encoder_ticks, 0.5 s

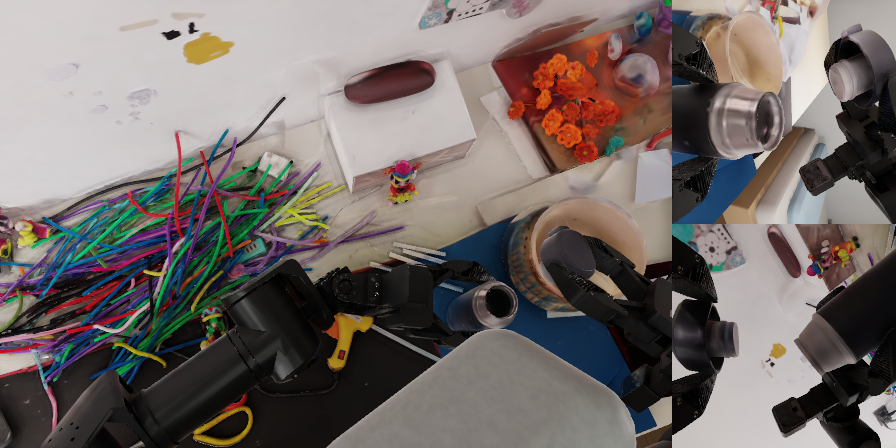R joints 85 -31 -32 -138 108 10 -41, 232 -268 289, 82 57 -2, -44 66 61, 68. L joints -38 27 -77 -105 27 13 -40, 197 -207 150, -36 -87 -32, -92 38 1, 67. Camera 179 46 1004, 24 -9 -97, -34 -94 0
3015,1701,1681,476,3275,2165,1577,68,1619,2359,1171,855,2351,2196,1593,67

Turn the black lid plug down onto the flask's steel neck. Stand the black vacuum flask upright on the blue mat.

2969,1646,1654,509,3392,2195,1519,27,1618,2360,1170,854,2354,2201,1593,26
